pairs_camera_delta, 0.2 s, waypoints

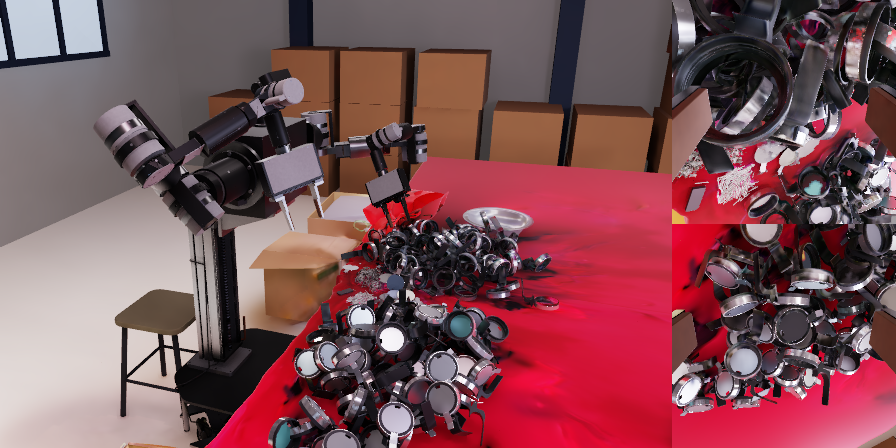R -73 -13 1407, 29 93 24, 83 -37 42, 74. L 217 -12 2031, 31 94 -15, 76 -34 -55, 64. Camera 856, 0 -94 -34

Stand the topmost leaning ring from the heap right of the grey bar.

L: position x=+5 y=+19 z=-9 rotation rx=+1.4 ry=+1.3 rz=-1.8 grip=-42
